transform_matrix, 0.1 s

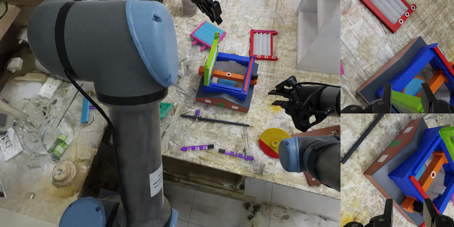R 467 -159 221, 36 53 -77, 56 53 63, 33. L 739 70 252, -3 -50 -86, -66 -64 40, 32. Camera 91 7 885, 36 21 -91, 23 -96 -13
right matrix: -0.744 0.563 0.361 0.467 0.660 0.532 0.531 -0.159 0.107 0.633 -0.767 0.221; gripper: 0.033
left matrix: 0.753 -0.658 -0.034 0.739 -0.581 -0.639 -0.505 0.070 0.310 0.400 -0.863 0.252; gripper: 0.032

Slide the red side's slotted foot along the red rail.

right matrix: -0.744 0.561 0.362 0.467 0.660 0.532 0.531 -0.159 0.105 0.634 -0.766 0.221; gripper: 0.032
left matrix: 0.830 -0.556 -0.044 0.745 -0.505 -0.717 -0.481 0.057 0.236 0.422 -0.876 0.246
